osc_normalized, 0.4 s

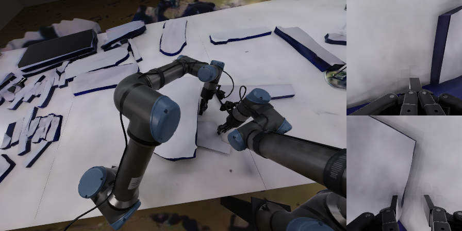R 381 -153 30, -17 25 -95, 55 -78 -30, 36. L 492 -17 26, -55 15 -82, -84 -12 53, 0. Camera 77 4 747, 45 19 -87, 21 -97 -10

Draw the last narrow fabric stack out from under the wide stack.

[0.000, 0.005, -0.002, 0.004, -0.005, 0.003, 1.00, -0.027, 0.010, 0.001, 0.000, 0.038, 0.001, 1.00]
